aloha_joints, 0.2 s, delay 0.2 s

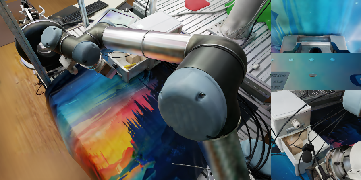R joints 15 -53 71 -99 -124 -74, 671 107 61, 2 -57 -82, 100 3 0, 59. Camera 150 409 713, 43 -39 -81, -64 -77 3
[0.256, -0.932, 1.239, -1.730, -2.156, -1.294, 0.54]

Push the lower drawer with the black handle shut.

[0.225, -0.948, 1.278, -1.773, -2.161, -1.331, 0.55]
